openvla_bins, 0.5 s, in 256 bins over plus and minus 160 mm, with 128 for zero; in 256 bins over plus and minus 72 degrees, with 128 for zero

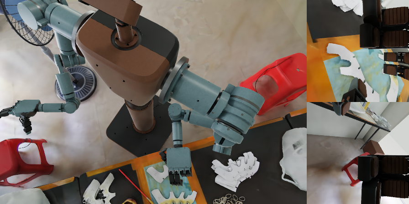R -698 129 956, -14 88 45, 95 25 -20, 145, tips -79 -43 124, -125 -204 91, -101 -218 86, -14 -82 62, 5 -92 53. L 107 348 915, 19 46 86, 34 80 -50, 58, tips -74 73 109, -82 140 115, -60 152 113, -12 82 61, 8 92 53. Base. Camera 1034, 0 -34 -94

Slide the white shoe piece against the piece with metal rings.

128 128 128 128 128 128 254 128 128 128 128 128 128 128 128 128 128 128 128 128 128 128 129 126 133 129 128 126 104 128 128 128 128 128 128 128 128 128 128 128 128 128 128 128 128 128 128
